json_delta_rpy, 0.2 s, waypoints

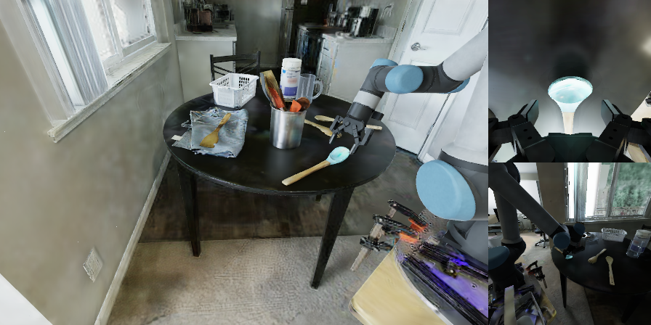R 434 -67 54, 3 42 -91, -100 7 0, 76. Camera 93 678 486, 63 -53 -57, -63 -77 2

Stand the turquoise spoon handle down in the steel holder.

{"arm": {"position": {"x": 0.7, "y": -3.1, "z": -11.4}, "rotation": {"roll": 4.1, "pitch": -0.5, "yaw": 0.0}}}
